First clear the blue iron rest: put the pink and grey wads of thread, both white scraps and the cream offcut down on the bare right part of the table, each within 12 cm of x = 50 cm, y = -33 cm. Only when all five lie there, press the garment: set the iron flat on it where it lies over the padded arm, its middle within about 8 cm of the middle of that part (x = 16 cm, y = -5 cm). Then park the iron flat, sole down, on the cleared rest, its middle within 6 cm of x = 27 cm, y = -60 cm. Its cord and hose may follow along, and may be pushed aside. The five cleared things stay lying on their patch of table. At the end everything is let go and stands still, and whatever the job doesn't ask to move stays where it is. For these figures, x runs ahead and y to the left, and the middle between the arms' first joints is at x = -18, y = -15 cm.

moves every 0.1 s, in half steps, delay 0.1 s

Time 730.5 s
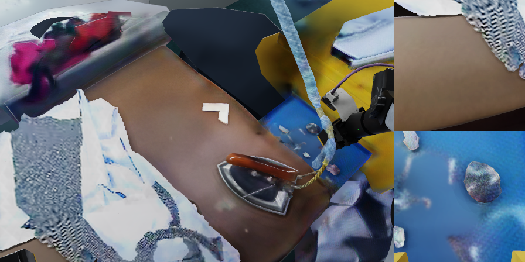C556 R584685377469586541580500560053 L429628274483589543593499538093

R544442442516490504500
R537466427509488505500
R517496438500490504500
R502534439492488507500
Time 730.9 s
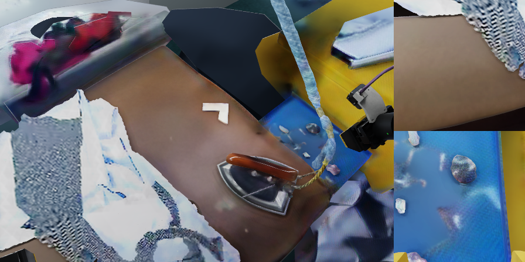C556 R592673368468580550578493562053 L429628274483589543593499538093

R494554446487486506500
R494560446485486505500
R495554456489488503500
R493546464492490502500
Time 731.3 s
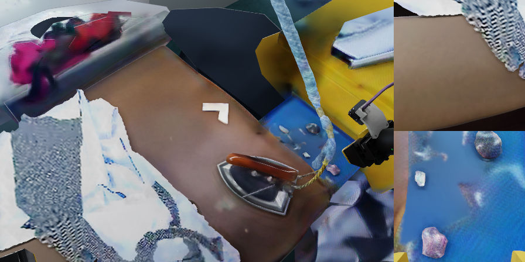C556 R591679362464582545575497566053 L429628274483589543593499538093

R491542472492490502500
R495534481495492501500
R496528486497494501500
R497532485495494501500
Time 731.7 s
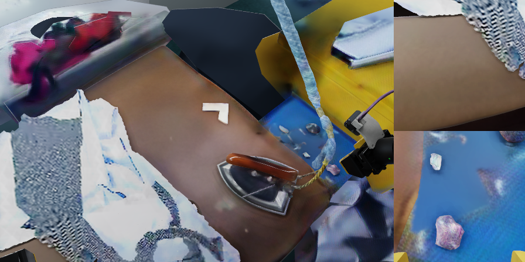C556 R590683358462583541572499570053 L429628274483589543593499538093

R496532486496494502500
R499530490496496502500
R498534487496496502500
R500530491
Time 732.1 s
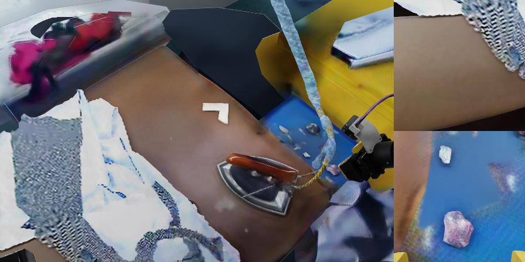C556 R589685356461583539570500571053 L429628274483589543593499538093

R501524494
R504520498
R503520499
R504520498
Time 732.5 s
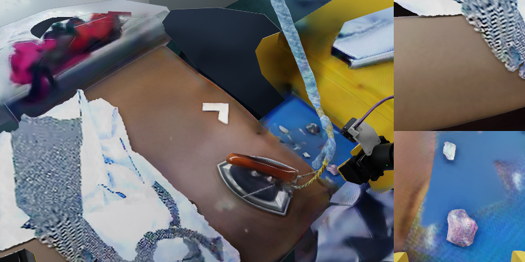C556 R589686355461584538569500572053 L429628274483589543593499538093

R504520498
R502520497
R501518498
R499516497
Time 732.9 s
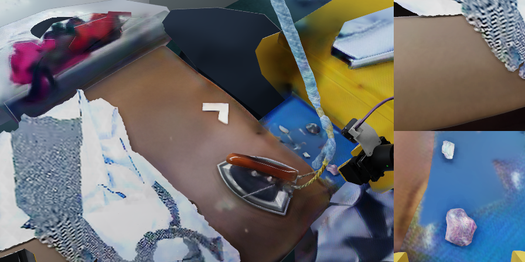C556 R589687355460583539569499572053 L429628274483589543593499538093

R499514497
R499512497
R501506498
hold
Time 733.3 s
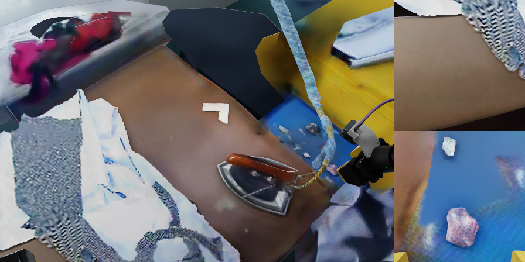C556 R589689355460583538569501572053 L429628274483589543593499538093

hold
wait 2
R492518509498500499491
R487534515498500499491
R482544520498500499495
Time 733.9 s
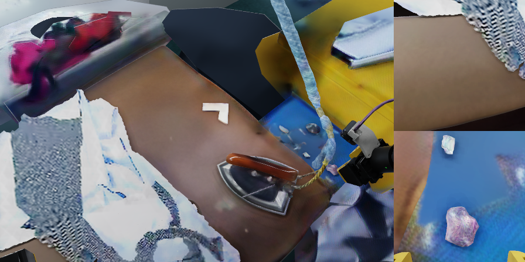C556 R589691356460583538569501572045 L429628274483589543593499538093

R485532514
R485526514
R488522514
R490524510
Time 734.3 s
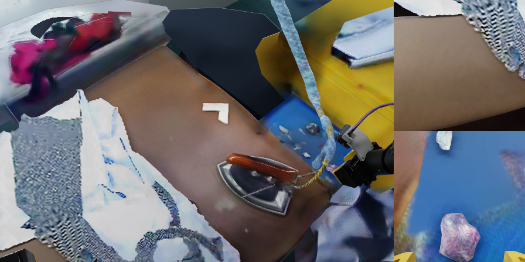C556 R588695357459583537569501572045 L429628274483589543593499538093

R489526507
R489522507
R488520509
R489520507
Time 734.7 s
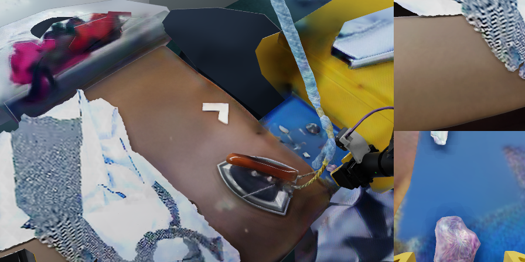C556 R588699357459583537569501572045 L429628274483589543593499538093

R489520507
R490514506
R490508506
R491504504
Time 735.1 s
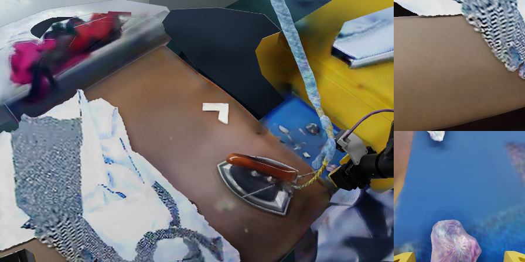C556 R588701358459583538569501572045 L429628274483589543593499538093

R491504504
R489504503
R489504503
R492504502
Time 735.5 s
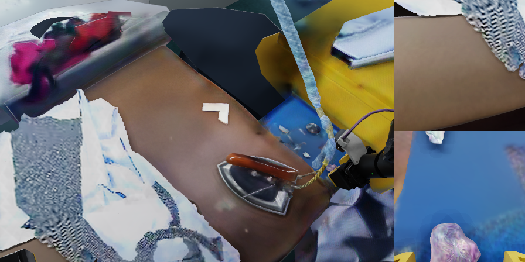C556 R587701358459583538569501572045 L429628274483589543593499538093

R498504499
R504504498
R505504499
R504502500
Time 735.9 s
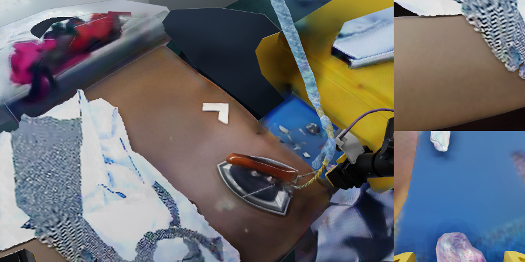C556 R586701358459583537569501572045 L429628274483589543593499538093

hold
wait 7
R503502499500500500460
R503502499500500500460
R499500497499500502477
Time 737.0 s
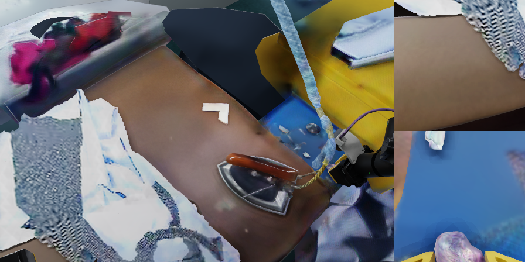C556 R587701359460584538570500572022 L429628274483589543593499538093

R499502497499500502479
R499500497499500502479
R499500497499500502479
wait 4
R498486499
R498472499
R498452499
R498434499
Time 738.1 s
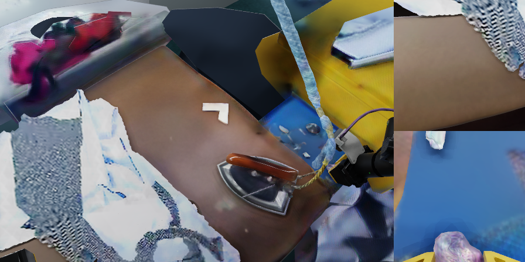C556 R587701358460584537570501572022 L429628274483589543593499538093

R503404506
R507378511509502500490
R528346523519512499490
R549326528525522500490
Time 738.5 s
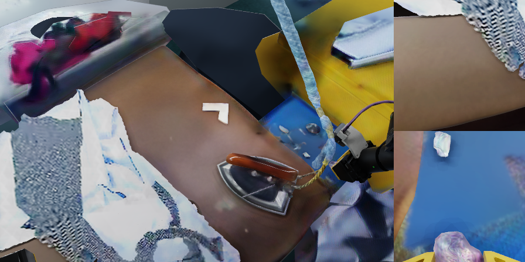C556 R587693359460585535570504571022 L429628274483589543593499538093

R542360519522520501490
R528354516522522501490
R507346508521522503490
R490318510525522500490
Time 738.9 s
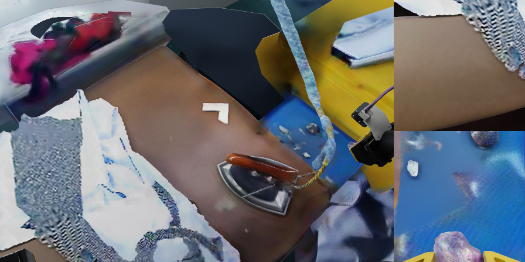C556 R594679362465582544577499564022 L429628274483589543593499538093

R488340509524516498490
R478338501524514498490
R453346494519510499490
R434334487517508498490
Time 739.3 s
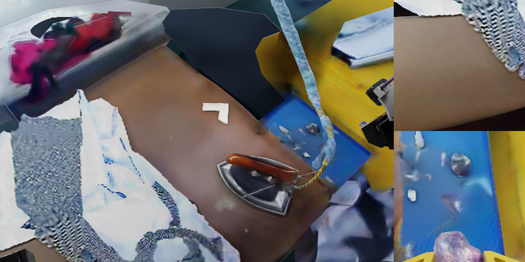C556 R593659364470579553582494556022 L429628274483589543593499538093

R445360487517506498490
R432364477517504498490
R419374468513504501490
R404386466512500502490
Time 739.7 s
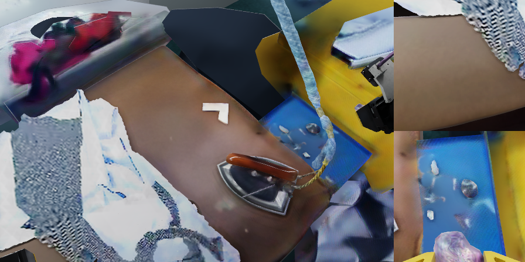C556 R583645363471578556583491555022 L429628274483589543593499538093

R401392464514498503490
R417404464511500504490
R421420469511500504490
R416428473511498504490
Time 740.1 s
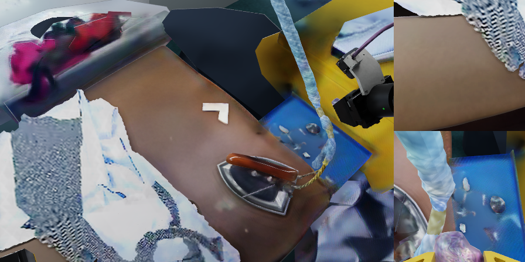C556 R569637360467577554581493559022 L429628274483589543593499538093

R425436473511498504490
R423440477513498505490
R423444481513500505490
R433444485515500506490
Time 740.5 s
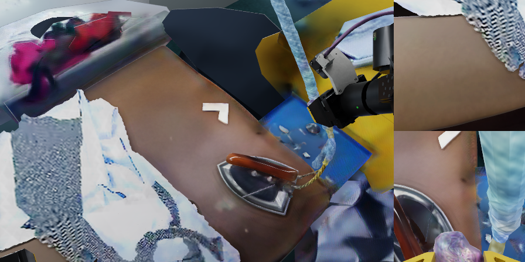C556 R556636358464579550578496562022 L429628274483589543593499538093

R430450494515500506490
R428456505517502507490
R430458510517502507490
R427466527518502508490
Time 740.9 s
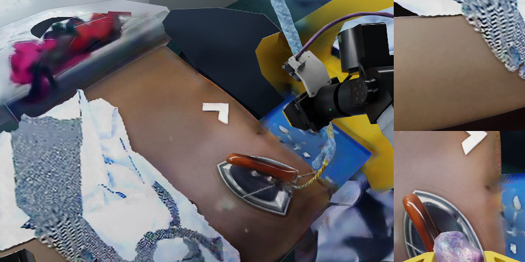C556 R542637356462580547576499565022 L429628274483589543593499538093

R428478542517504507490
R424486553517504507490
R441476547519504506490
R444470553523506508490
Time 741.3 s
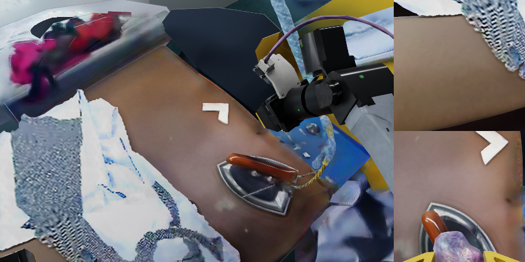C556 R532642358461581544576500565022 L429628274483589543593499538093

R443466560525506509490
R428474569526506510490
R442472557524504511490
R445474561524506511490
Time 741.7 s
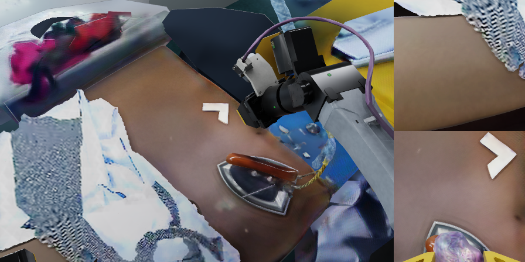C556 R524647363462581545576500565022 L429628274483589543593499538093

R445470568525508512490
R437474574525508512490
R433484577525508512490
R435488578525508512490
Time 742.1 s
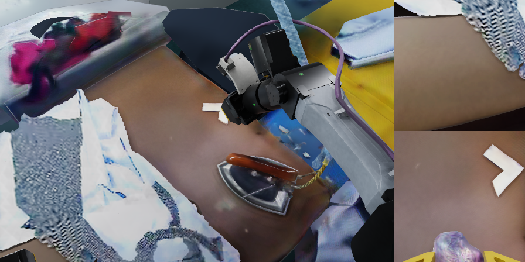C556 R517652370462580546577500563021 L429628274483589543593499538093

R442480577527510513490
R443478583528510516490
R442478585530510517490
R447476580530510517490
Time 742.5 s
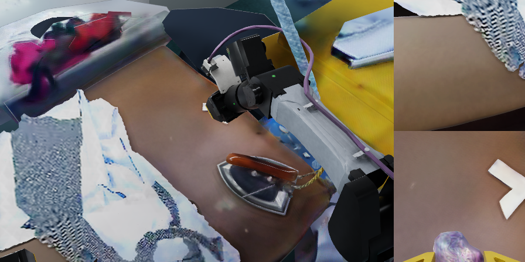C556 R509661380463579549580500560021 L429628274483589543593499538093

R444480581530510517490
R443482583530512517490
R448474579531510518490
R450480580531512518490
